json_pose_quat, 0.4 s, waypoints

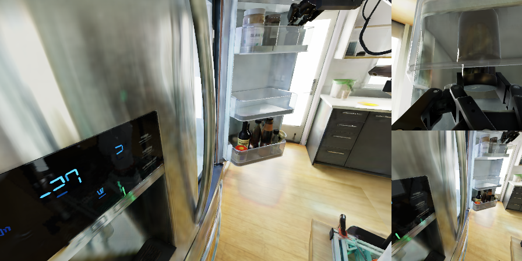R 427 -458 706, 50 -56 -66, 74 68 -1, 43. Camera 322 455 607, 52 -74 -43, -82 -57 -3
{"arm": {"position": [0.427, -0.458, 0.706], "rotation": [0.376, 0.365, 0.835, -0.169], "gripper": 0.043}}

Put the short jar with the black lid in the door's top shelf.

{"arm": {"position": [0.427, -0.459, 0.707], "rotation": [0.377, 0.365, 0.834, -0.169], "gripper": 0.056}}
